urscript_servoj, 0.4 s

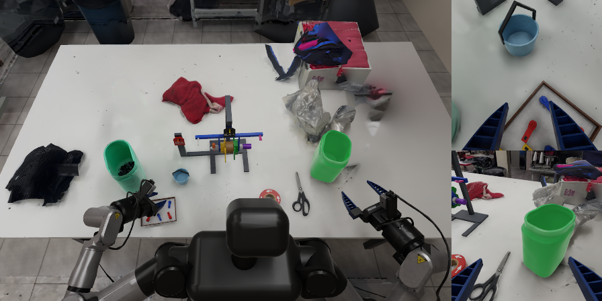R joints 34 -40 -86 -125 55 -77 55, 244 -418 245, 90 35 -28, 37 -93 2, 102. L joints 45 68 53 -131 -71 -60 -55, 291 330 63, 52 -47 -72, -63 -77 5, 50. Camera -125 43 1157, 51 0 -86, -1 -100 -1
servoj([0.5997, -0.6978, -1.5019, -2.1808, 0.9562, -1.3373, 0.9597]) # right
rq_move(0) # right
servoj([0.7929, 1.1860, 0.9176, -2.2808, -1.2347, -1.0402, -0.9671]) # left
rq_move(130) # left

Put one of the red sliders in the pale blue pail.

servoj([1.0122, 0.9932, 1.2055, -2.3892, -1.3188, -1.2879, -1.0547]) # left
